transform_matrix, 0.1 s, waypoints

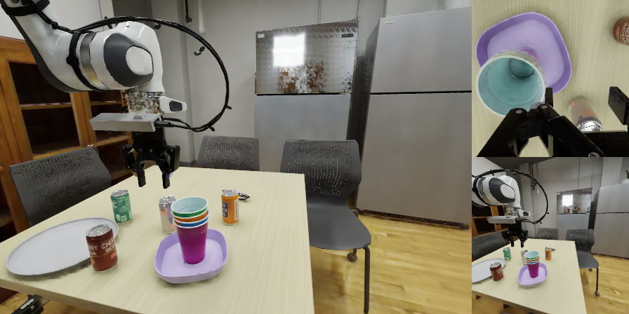R 465 0 213, -1 1 -100, -3 100 1, 61. Camera 1 -323 420, 94 23 -26, 23 -97 -3
matrix: -0.999 -0.032 -0.006 0.465 -0.032 0.999 0.008 0.000 0.006 0.008 -1.000 0.213; gripper: 0.061

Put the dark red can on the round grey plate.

matrix: -1.000 0.002 -0.003 0.423 0.002 1.000 0.000 0.074 0.003 0.000 -1.000 0.212; gripper: 0.078
